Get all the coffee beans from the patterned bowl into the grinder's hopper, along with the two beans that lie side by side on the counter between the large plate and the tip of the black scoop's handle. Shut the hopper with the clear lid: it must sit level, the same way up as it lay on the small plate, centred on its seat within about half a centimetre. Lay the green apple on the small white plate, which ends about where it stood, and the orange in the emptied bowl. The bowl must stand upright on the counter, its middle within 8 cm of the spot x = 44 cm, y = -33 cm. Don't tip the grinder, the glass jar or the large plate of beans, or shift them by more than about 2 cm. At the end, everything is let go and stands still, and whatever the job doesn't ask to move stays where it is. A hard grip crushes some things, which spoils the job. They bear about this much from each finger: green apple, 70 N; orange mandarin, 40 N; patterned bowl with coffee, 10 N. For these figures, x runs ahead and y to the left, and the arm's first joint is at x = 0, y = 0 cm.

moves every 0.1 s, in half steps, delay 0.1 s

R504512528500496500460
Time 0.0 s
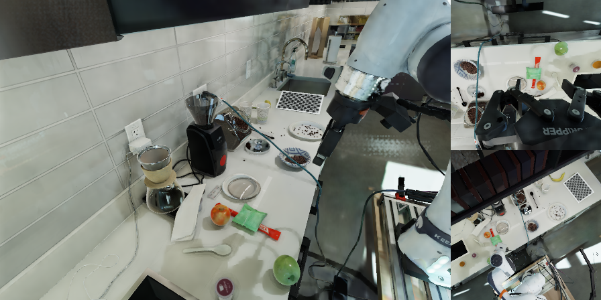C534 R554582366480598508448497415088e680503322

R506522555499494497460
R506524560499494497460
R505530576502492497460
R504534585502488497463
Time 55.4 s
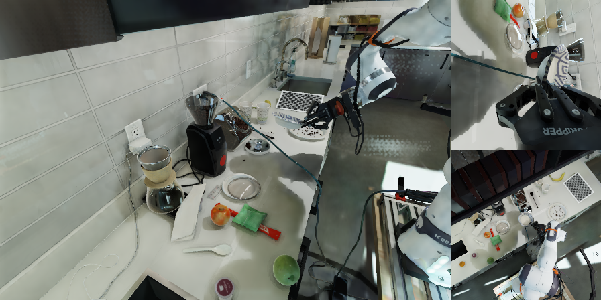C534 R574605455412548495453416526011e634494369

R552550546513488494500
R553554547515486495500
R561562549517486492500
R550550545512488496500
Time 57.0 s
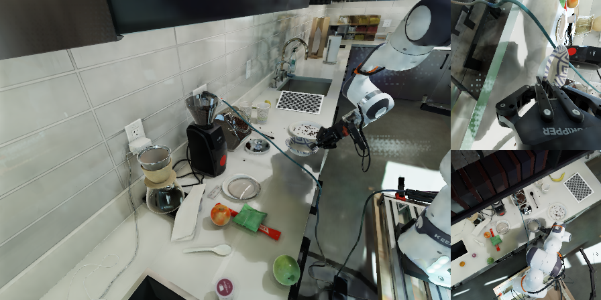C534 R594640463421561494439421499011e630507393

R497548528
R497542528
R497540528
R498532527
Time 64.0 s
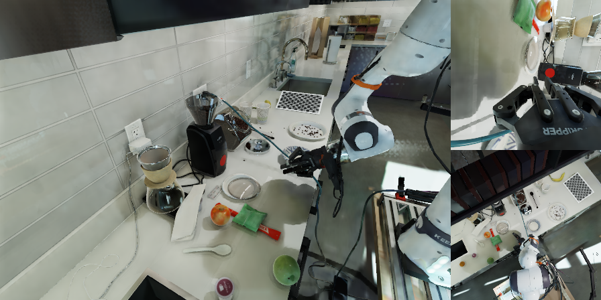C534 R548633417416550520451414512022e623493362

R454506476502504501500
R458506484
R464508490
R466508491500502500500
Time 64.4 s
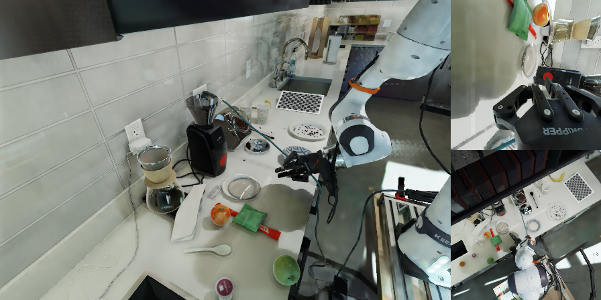C534 R542632411416549523453413513022e621493360

R468510492
R469512493
R469512493500502500500
R468512495
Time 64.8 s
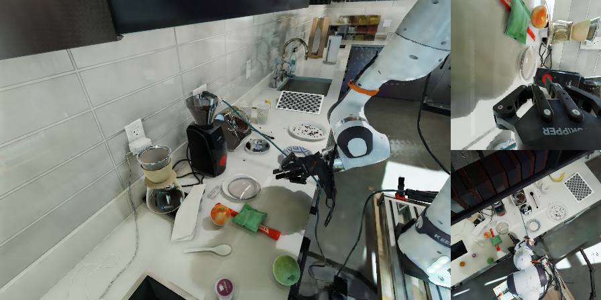C534 R540632409416548524454412513022e621493359

R470512496
R475510499
R477510502
R480510506
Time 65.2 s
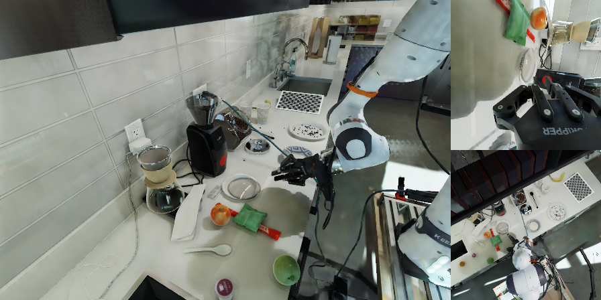C534 R538633408416548524454412514022e620493359

R480510506
R480510506
R481508505
R485508505
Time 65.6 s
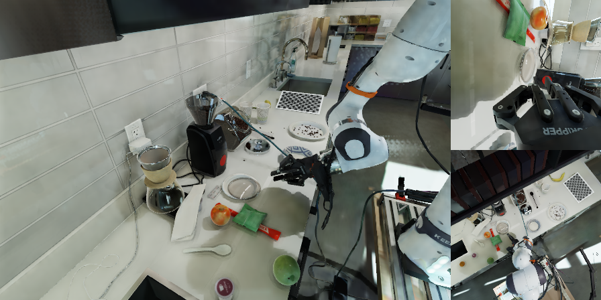C534 R537633408416548524454412514022e619493360

R491506504
R498504503
hold
R503496499
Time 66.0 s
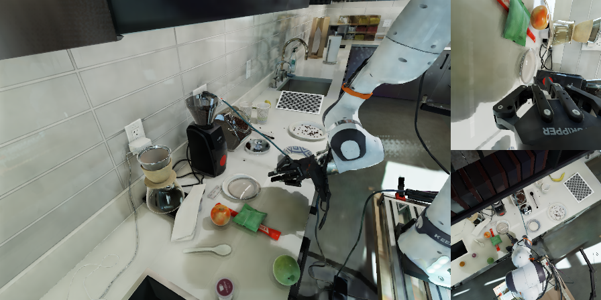C534 R535634409416549524453413514022e617494361

R503496499
R503494499
R503494499
R503494499
R503494499
R503494499
R503494499
R503494499
R503496499
R503496499
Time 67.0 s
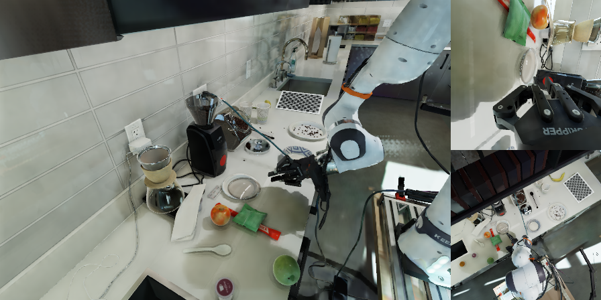C534 R535634409416549524453413514022e617494361

hold
hold
hold
hold
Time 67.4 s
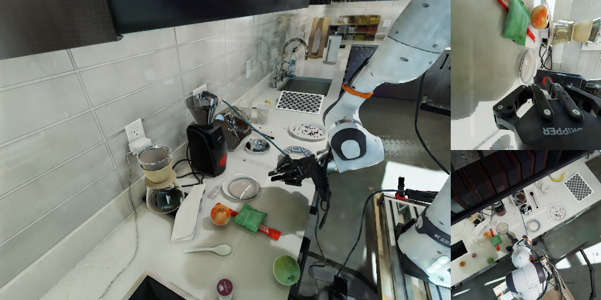C534 R536634409416549524453413513022e618494361

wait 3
R492524502
R485546502
R476568504
R468582506
R467582508
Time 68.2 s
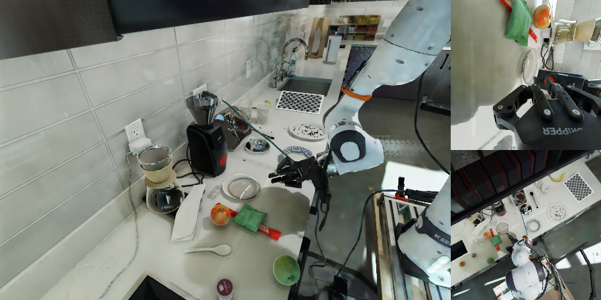C534 R535637408416549525453413514022e616495363

R466576510499500502500
R466566510
R470554510
R470544510
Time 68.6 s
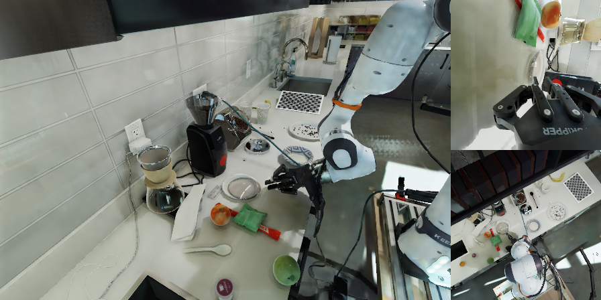C534 R533644409416549524453413515022e609500370

R470536510
R472532511
R473530509
R473530509
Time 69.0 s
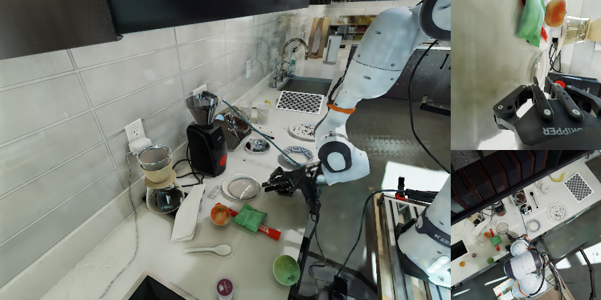C534 R531648409416549524453413515022e606502373

R473530509
R477526507
R481524505
R485520505
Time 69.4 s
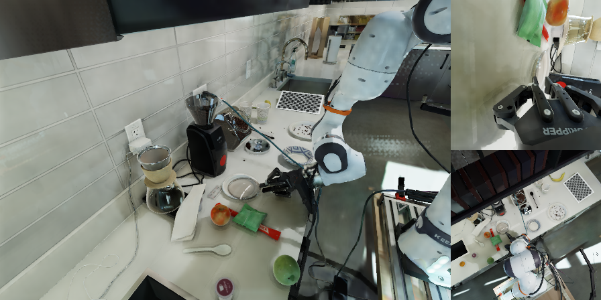C534 R528650410416549524453413515022e604504374

R488518504
R488516504
R489516503
R491516504
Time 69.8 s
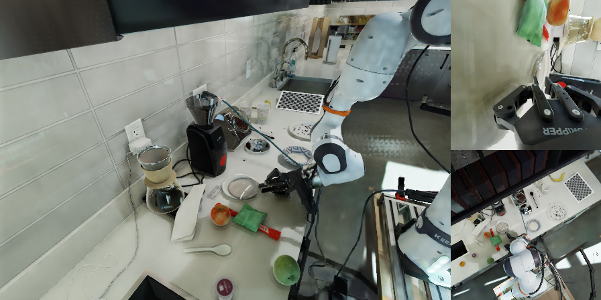C534 R528650410416549524453413515022e603505375

R493514503
R496508502
hold
hold
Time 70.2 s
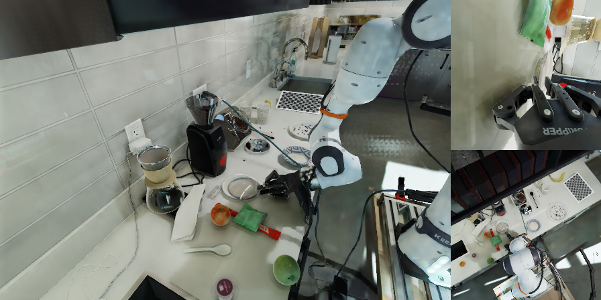C534 R526652411416548524454413515022e602507377

R502494501
R503494499
R503494499
R501494498
R501494498
R501494498
R501494498
R501494498
R501494498
R502496497
R504498498
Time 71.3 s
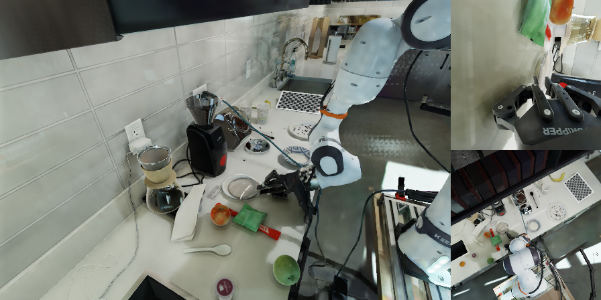C534 R526652411416548525454412514022e601507377

R504500498
hold
hold
hold
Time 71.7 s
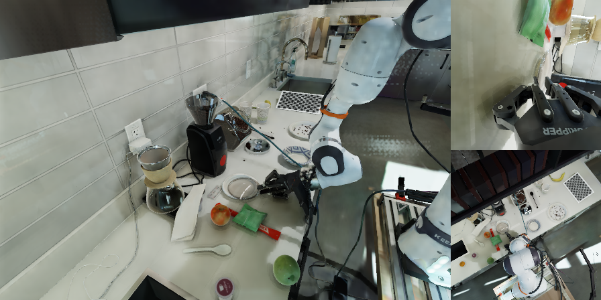C534 R526652411416548524454412514022e602506376

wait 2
R500500500498500499478
R500500500498500499478
R500500500498500499481
R500500500498500499490
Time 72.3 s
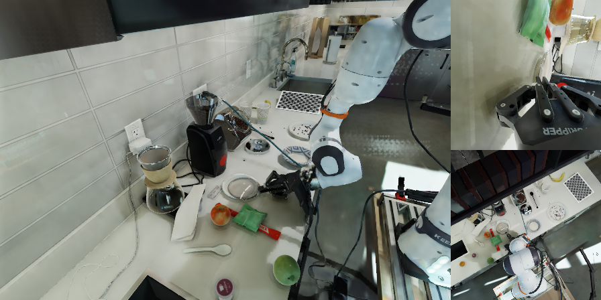C534 R526652411416548524454412514007e602506376

R500502500498500499495
R501502498498500499495
R501502498498500499495
hold
hold
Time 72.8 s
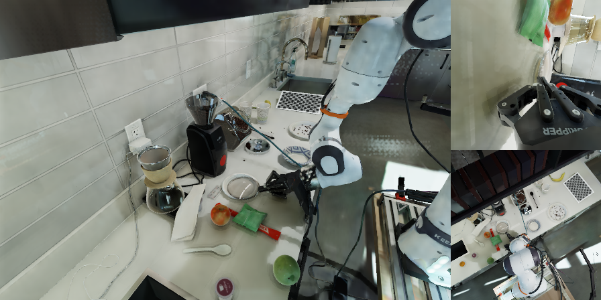C534 R526652411416548525454412514004e602506376

hold
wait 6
R504474498501498503496
R507446497501498506496
R511410502504498509496
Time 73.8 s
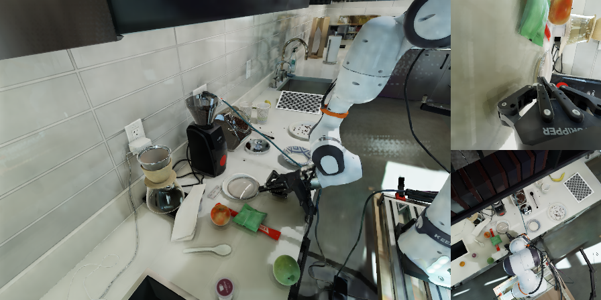C534 R527652411416549525454413515004e602506376

R513378506505498510496
R519356526507498511497
R523342542506498513497
R527336559506498513497
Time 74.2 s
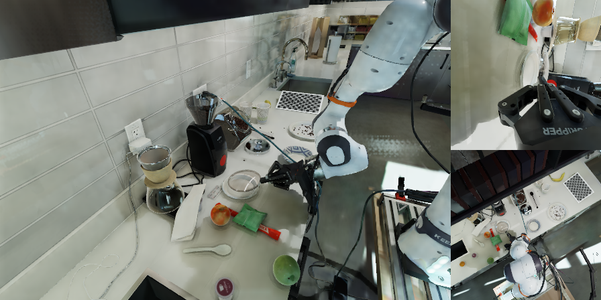C534 R527641411415547524455412514003e609500369

R529338567506498513497
R531342568505496510497
R530348565505496510497
R527352563505496510497
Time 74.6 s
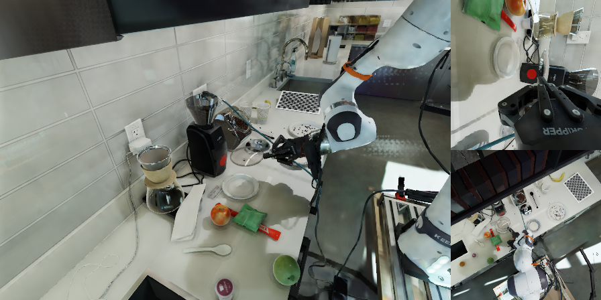C534 R531616422412542524459409511003e624492356

R523354566505496510497
R522356567504496509497
R521356569504496509497
R509356569504496509497
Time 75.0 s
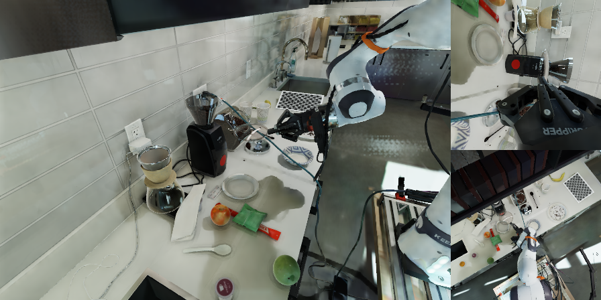C534 R535598431411539524462408509003e634489347

R499358567502496508497
R469364558501496506497
R444370553
R414386544
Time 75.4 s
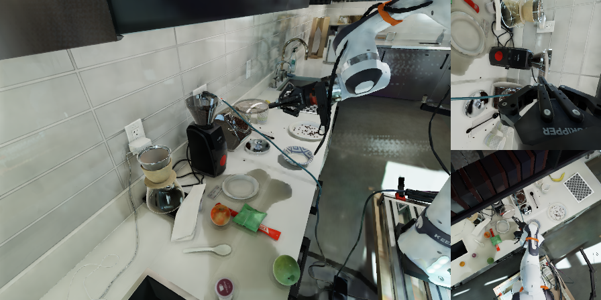C534 R535574442409534524466406507002e640489341

R389402535
R381436530
R380466532
R381490537
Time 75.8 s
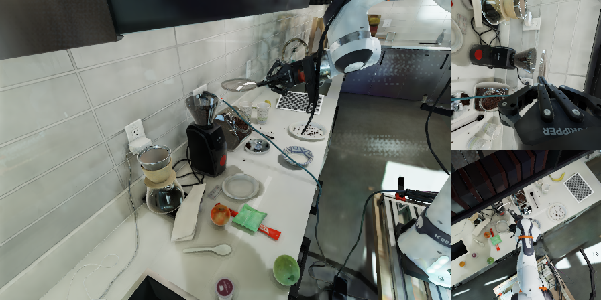C534 R523557445409533524468405506002e638489342

R412508535
R411516537
R409520538
R403518536
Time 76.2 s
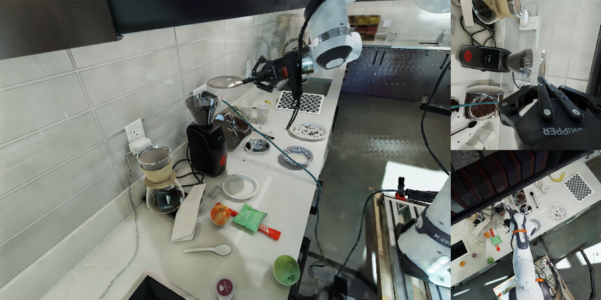C534 R511556448409534523467406506002e632489348

R411516530
R418516530
R428516529
R437514527
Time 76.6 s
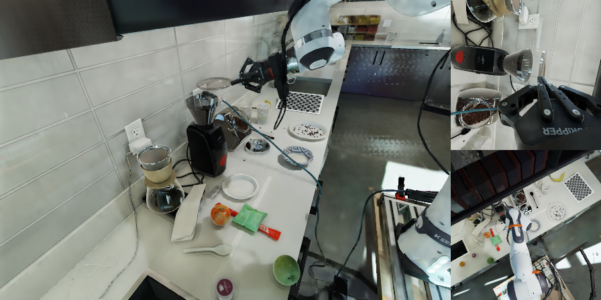C534 R501557450409535522465406506002e625491354

R443512524
R452510520
R456510518
R459510517
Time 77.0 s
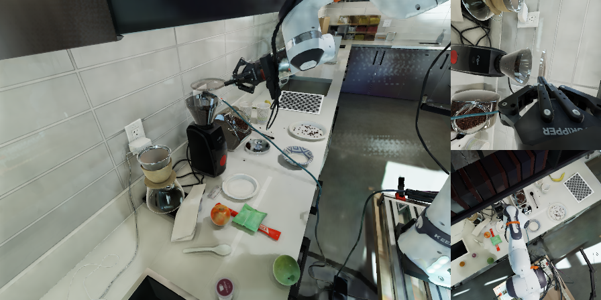C534 R496558452409535522465407506002e621492357

R460510515
R460512515
R462512516
R467510515
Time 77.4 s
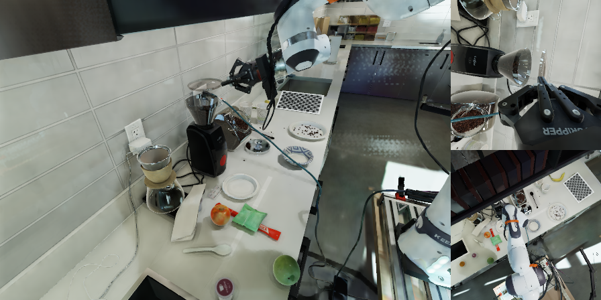C534 R493558453409535523465407506002e619493358

R473510514
R477508511
R479508508
R480508509
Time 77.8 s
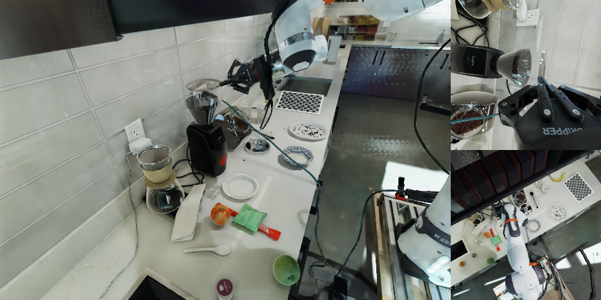C534 R492559454409535523465407506002e618493359

R480508509
R483508508
R487506506
R492502505
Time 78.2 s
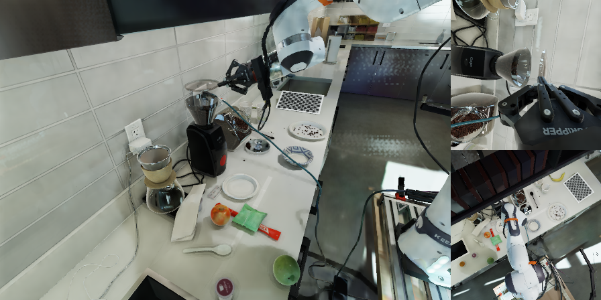C534 R490560454409535522466406507002e617494360

hold
R502496501
R504496498
R504498498
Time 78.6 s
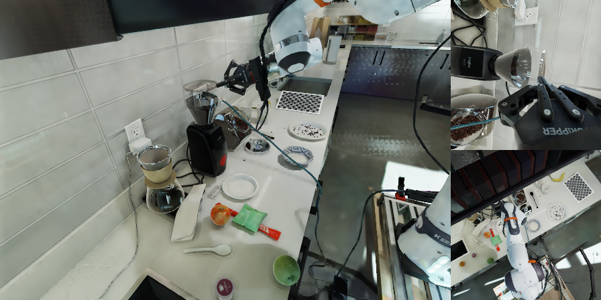C534 R489560455409535522466406507002e616495361

R504498498
R504498498
R505498496
R503498495
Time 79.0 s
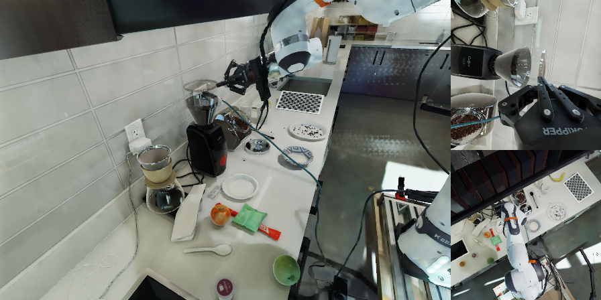C534 R489560455409534523466406507002e616495362

R503498495
R503498495
R503498495
R503498495
R503500495
R505500496
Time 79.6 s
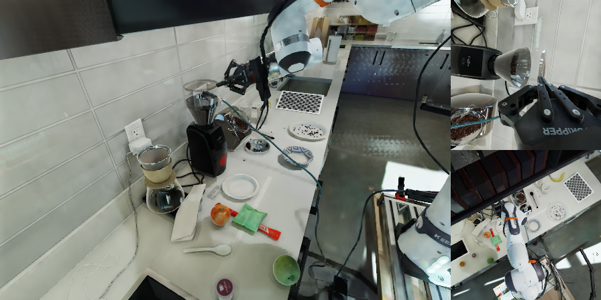C534 R489560455409534522466406506002e616495361

R504500498
hold
hold
hold
hold
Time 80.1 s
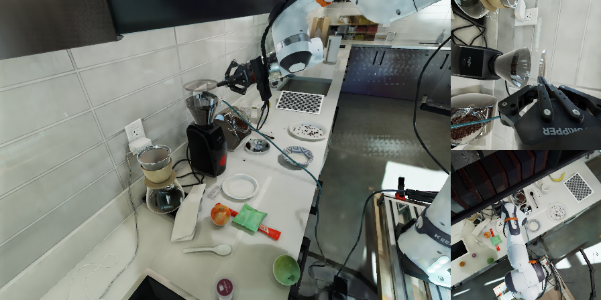C534 R489560455409534522466406506002e616494361

hold
R498506499
R498512496
R498514496
R498516496
R496518495
R495516497
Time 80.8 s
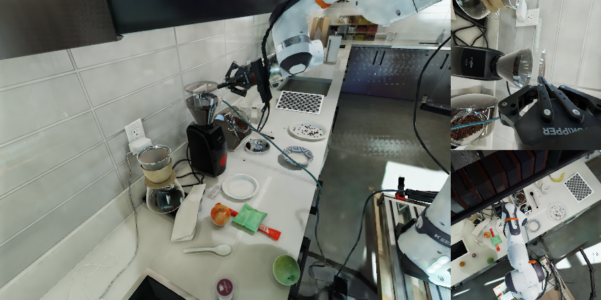C534 R490561454409534522466406506002e616494361

R494512499
R493508500
R494506501
R494506501
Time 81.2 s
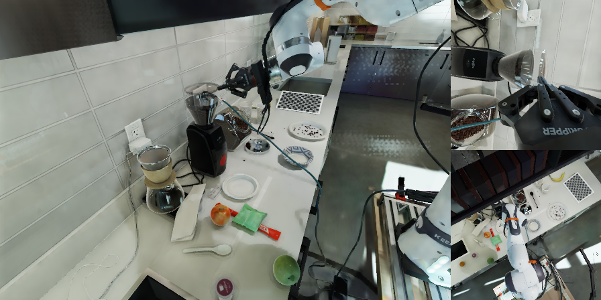C534 R490562453409534522466406506002e616494361

R494506501
R494506501
R494506501
R495504504
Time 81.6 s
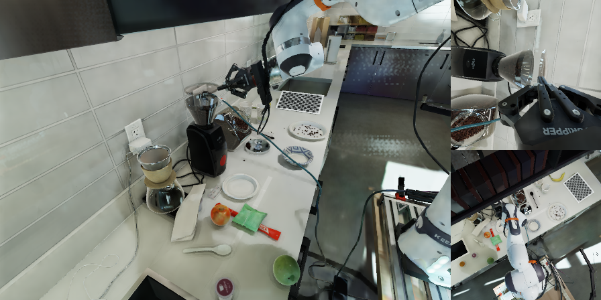C534 R490563453409534522467406506002e616494361

R495502504
R495500504
R495498504
R495496504
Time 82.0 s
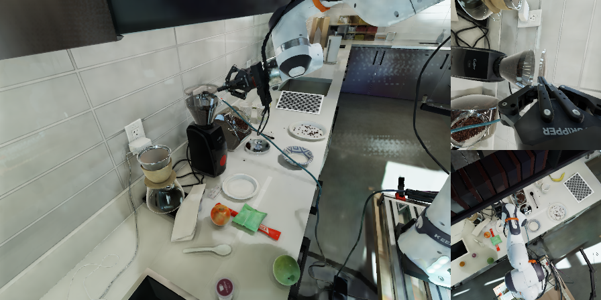C534 R490564453409534522466406507002e616495361

R498498503
hold
hold
hold
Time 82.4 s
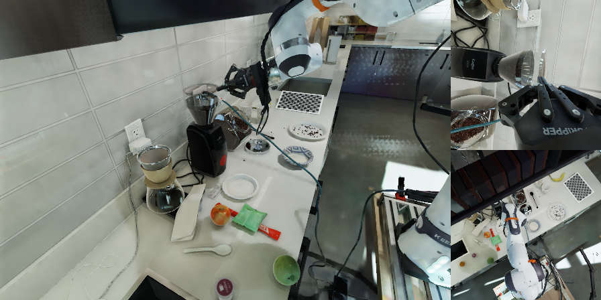C534 R489563453409534522467406506002e616495362

hold
R502506501
R501510503
R501518503
R502522501499500497498
R502524501
R502524501498500496498
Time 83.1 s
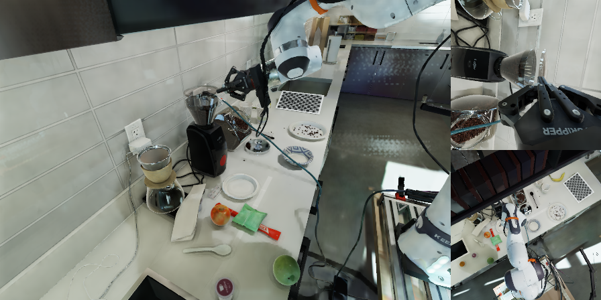C534 R489566454409535522466406507002e615495362

R502522501
R502520501
R502516501497500498498
R503516499
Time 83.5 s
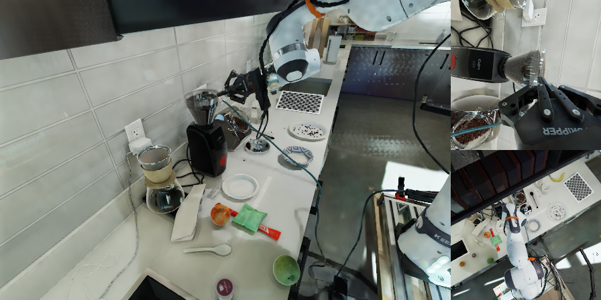C534 R489569454409536522465407508002e614496363

R501512498
R501512498
R501508498
R501504498
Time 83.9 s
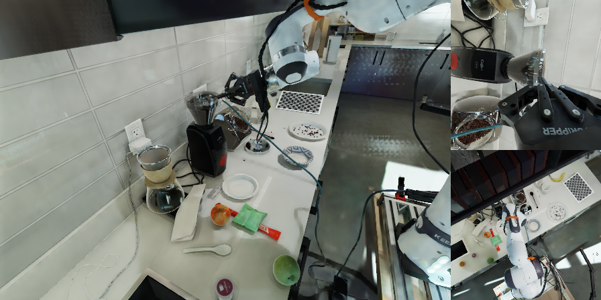C534 R489571454410537522464407508002e613496364

hold
hold
R501498498498500499514
R501498498498500499507
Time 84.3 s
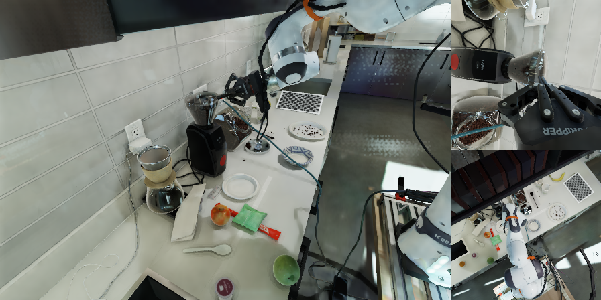C534 R489571454410537522464407509003e613496364

R501498498498500499506
hold
hold
hold
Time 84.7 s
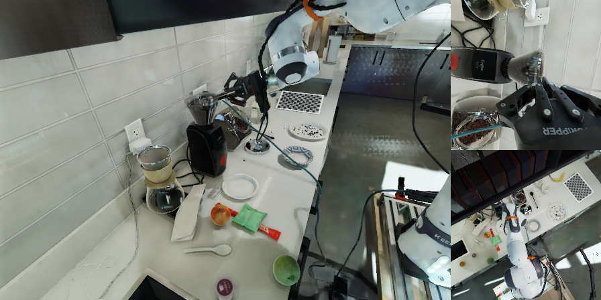C534 R489571454410537522464407509009e613496364

hold
hold
hold
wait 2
R508500498
